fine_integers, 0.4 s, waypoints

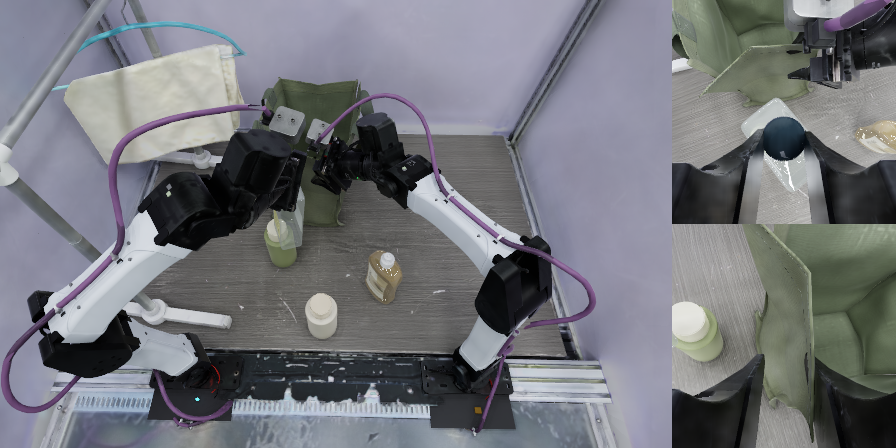R 374 37 267, 36 84 -41, 93 -30 22, 34. L 264 82 380, 84 -26 -48, -33 -94 -7, 33. Camera -146 -9 909, 52 0 -86, 2 -100 0
37359,3657,26692,-17504,-14842,-13376,3406,26405,8212,38036,25631,-4978,15396,3344

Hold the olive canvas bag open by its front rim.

35026,3444,26816,-15785,-15550,-16108,3406,23364,12218,45476,24864,-3410,16519,0
